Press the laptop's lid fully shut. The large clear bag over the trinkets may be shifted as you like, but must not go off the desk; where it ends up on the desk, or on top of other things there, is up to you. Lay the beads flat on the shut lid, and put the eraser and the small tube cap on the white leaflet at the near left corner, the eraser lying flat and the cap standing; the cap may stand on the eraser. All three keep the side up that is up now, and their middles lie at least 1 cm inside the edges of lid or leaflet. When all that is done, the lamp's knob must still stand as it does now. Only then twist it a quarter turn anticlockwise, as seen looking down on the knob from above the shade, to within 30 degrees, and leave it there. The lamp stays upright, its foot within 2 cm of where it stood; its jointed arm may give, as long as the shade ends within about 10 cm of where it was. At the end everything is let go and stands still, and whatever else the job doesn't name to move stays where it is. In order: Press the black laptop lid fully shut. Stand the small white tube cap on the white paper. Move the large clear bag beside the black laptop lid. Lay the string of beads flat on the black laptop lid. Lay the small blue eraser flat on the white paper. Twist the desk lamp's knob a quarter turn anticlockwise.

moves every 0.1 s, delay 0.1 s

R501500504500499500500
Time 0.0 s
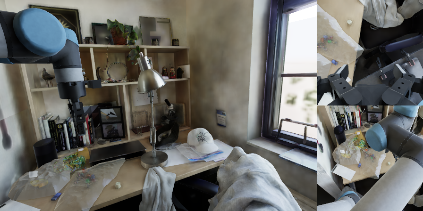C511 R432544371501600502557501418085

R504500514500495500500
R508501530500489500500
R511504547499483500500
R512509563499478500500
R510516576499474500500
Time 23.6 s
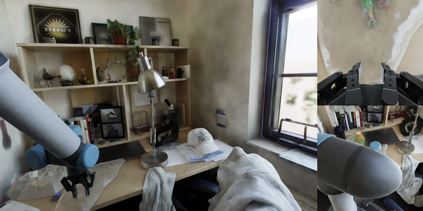C511 R408625397500600500598500520037

R500500499500500500463
hold
hold
hold
hold
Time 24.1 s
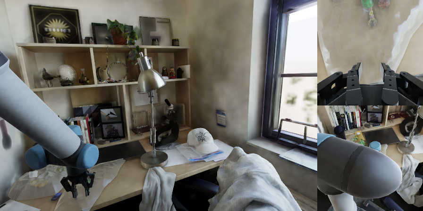C511 R408625397500600500598500520036

R500475500
R500451500
R501456501
R501480501
R501498501
R500498501
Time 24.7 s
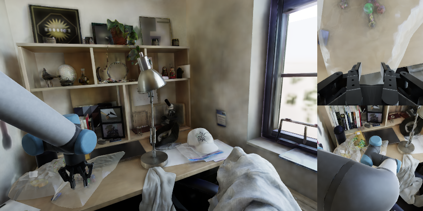C511 R408613397500600500598500520036

R500499501
R501499501
R501499501
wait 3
R503499504500499500490
R512498511501495499490
R524497521501491498490
R538497530502486498490
R550497537502483497490
R560498540503481497490
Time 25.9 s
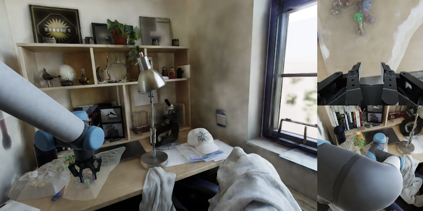C511 R418611405502600502595498532036

R566499541503480495490
R570500538502479495490
R570501533501479495490
R566501527500481495490
R558502521500484495490
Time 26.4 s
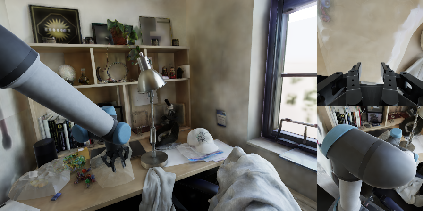C511 R447610422507599508579490560036

R546503515500488496490
R530503509500492498490
R514502504500497499490
R504502501
R501502500
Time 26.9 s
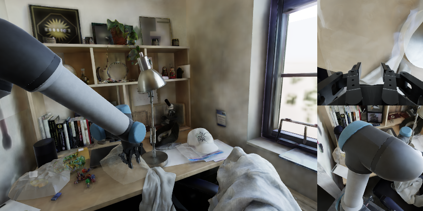C511 R463610428510599509569486571036

R501502499
R501502499
R501502499
R500502500
hold
hold
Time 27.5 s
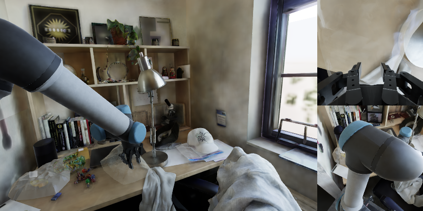C511 R463611428510599509569486571036

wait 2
R500506500
R500512500
R500513499
R500512499
R500511499
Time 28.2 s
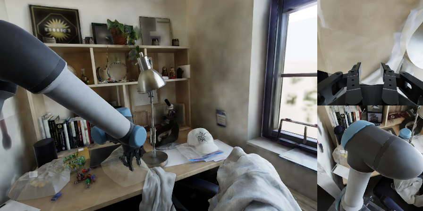C511 R463614428511599509569486571036

R499510499
R499508499
R499504499499500501534
R500503499499499501534
R499501499500499500534
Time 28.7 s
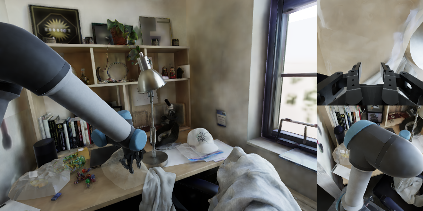C511 R463617428510599509569486571039

R500501499500500500528
R499500499500500500516
R499500500500500500505
hold
hold
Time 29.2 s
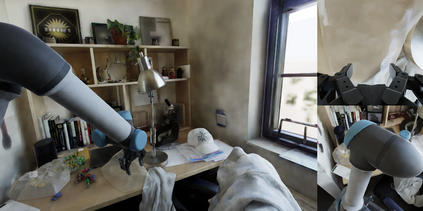C511 R463617428510599509569486571070

hold
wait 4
R500475500
R500450500
R501456500
R501480501
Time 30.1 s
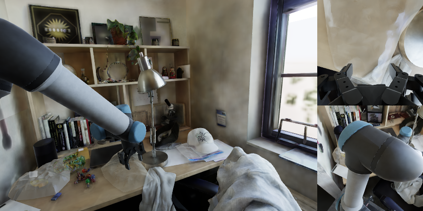C511 R463608427510599509569487571070

hold
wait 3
R495501503500501501500
R480504509500502502500
R458509517499505503500
R436513523499506504500
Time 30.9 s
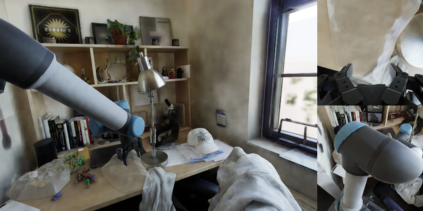C511 R459606429509599509570487570070

R418516525498508505500
R406518523498509505500
R399519519497510505500
R399520512496510504500
R404519505496509504500
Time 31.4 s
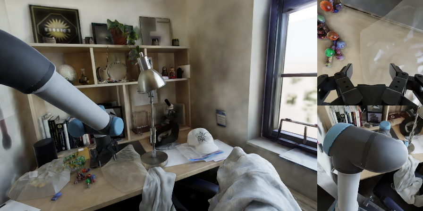C511 R419613439503600505580494560070

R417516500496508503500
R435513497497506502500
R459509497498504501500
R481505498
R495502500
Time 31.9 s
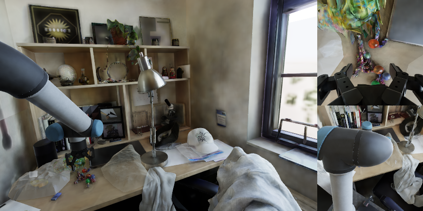C511 R389618439500600500585500552070

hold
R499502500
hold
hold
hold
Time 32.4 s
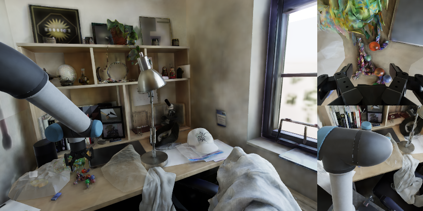C511 R388619439500600500586500552070

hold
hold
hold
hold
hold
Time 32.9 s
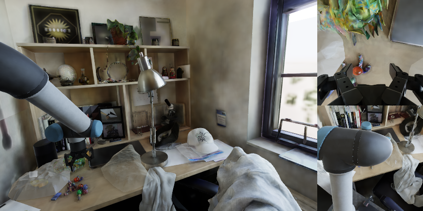C511 R388619439500600500586500552070

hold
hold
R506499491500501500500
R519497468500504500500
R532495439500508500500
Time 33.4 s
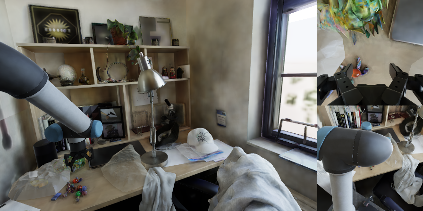C511 R389619437500600500586500551070

R538495419500510500500
R532498419500510500500
R521500441500507500500
R510499472501503500500
R503498493
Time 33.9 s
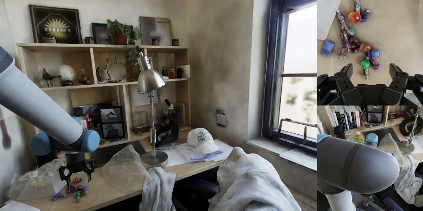C511 R402618407500600499592500540070

R501498499
hold
hold
hold
hold
hold
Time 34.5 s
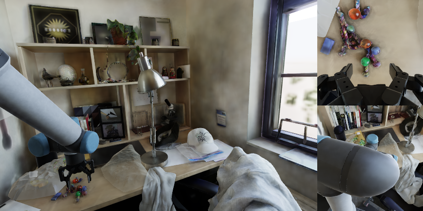C511 R402618406500600500592500540070

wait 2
R500506500500500500488
R500512501500500500488
R500517501499499500488
R500517500
R500515499
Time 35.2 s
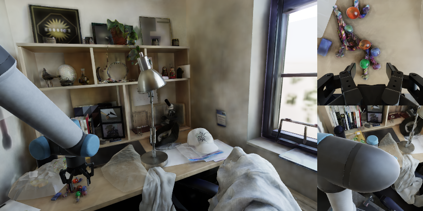C511 R403622406500600500592500540058

R500512500
R500509500
R500508500
R500506499
R500506499
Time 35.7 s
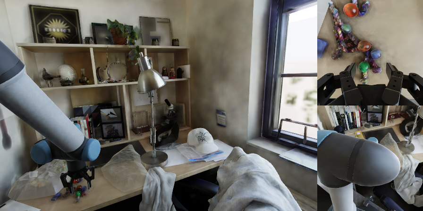C511 R403626406500600500591500541058

R500504499
R500503499
R500502499500500500460
R500502499500500500460
R500501500500500500460
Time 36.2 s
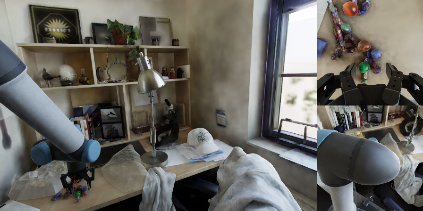C511 R403627406500600500591500541050

R500501500500500500460
R500501500500500500466
R500501500500500500466
R500500500500500500466
hold
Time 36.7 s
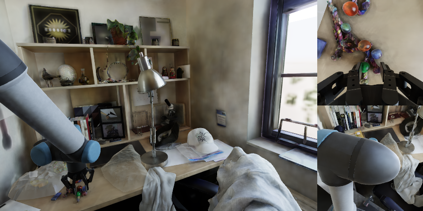C511 R403627406500600500591500541035

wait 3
R500480500
R500460500
R500444501
R500444502
R500463502
R500483501
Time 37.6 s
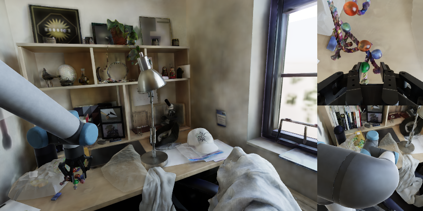C511 R403609406500600499591500541035

R500498501
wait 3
R500498505500501500490
R501497516500505500490
R502496532500510500490
R502497548500515500490
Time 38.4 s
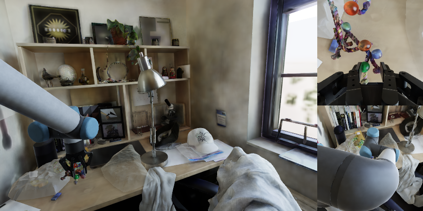C511 R403606410500600500593500537034

R502498560500519500490
R501500570500523500490
R500503575499525500490
R497507578499526500490
R495511576499526500490
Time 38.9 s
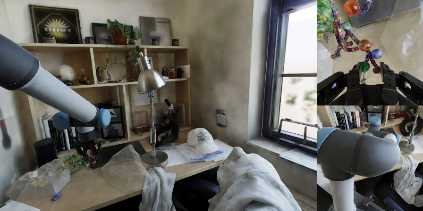C511 R404605439500600500600500504034

R494514572500526500490
R493517565500525500490
R492518556500522500490
R492517546499518500490
R493515533499514500490
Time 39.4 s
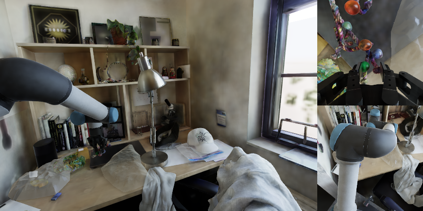C511 R401611470500600501594500466034

R495511520499509500490
R496507508500504500490
R498503501
R498502499
R498502499
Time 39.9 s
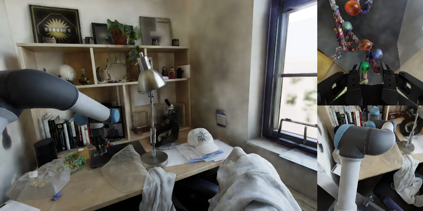C511 R400614477500600500590500456034

R499501500
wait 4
R499507499
R499513499
R499517499
R499514500499500500490
R499512499
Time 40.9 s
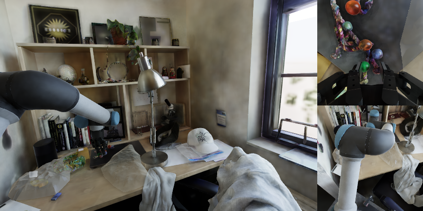C511 R400618477500600500590500456034

R500511499
R500509500
R500508500
R500505500
R501503500
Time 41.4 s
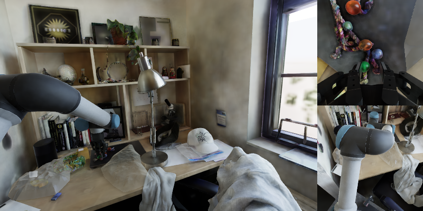C511 R399622477500600500590500457034

R501502500500500500520
R501502500500500500520
R500501499500500500520
R500501499500500500515
hold
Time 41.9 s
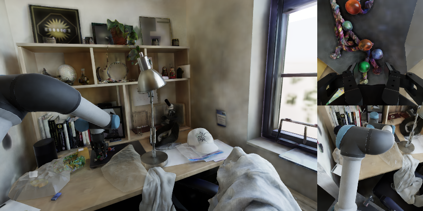C511 R399623477500600500590500457052

hold
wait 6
R501484500
R501469501
R501455501500500500486
R500452501500500500486
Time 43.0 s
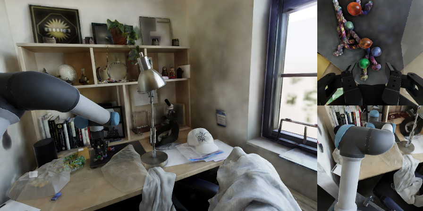C511 R399617477500600499590500457054

R500467501500500500486
R500484501
R500497501
R500497501
R500497501
R500497501
hold
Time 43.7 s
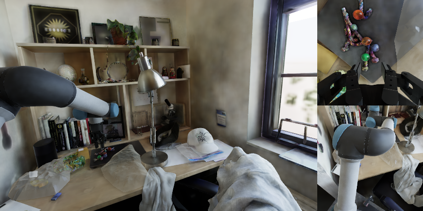C511 R399607477500600499590500457040

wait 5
R498500497
R494502489500498500500
R487503477500496500500
R480505463500493500500
R475507451500492500500
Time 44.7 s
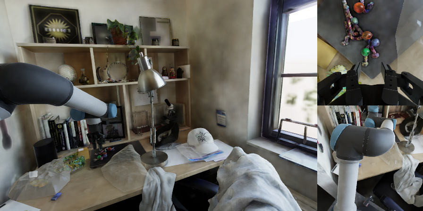C511 R397607472500600499591500459040

R472509440500491500500
R470511432500490500500
R470512425501489500500
R472514420501489500500
R475514418500489500500
